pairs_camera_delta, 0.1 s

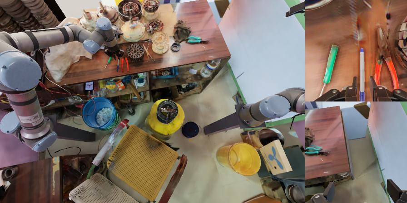R 665 -406 684, -4 -18 98, 100 -5 3, 87. L -257 -315 1069, 1 32 95, 100 4 -2, 24. Camera 962, 0 -31 -95

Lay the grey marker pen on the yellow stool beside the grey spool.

L: position x=+1 y=-9 z=+19 rotation rx=+0.0 ry=+0.1 rz=+0.0 grip=-1
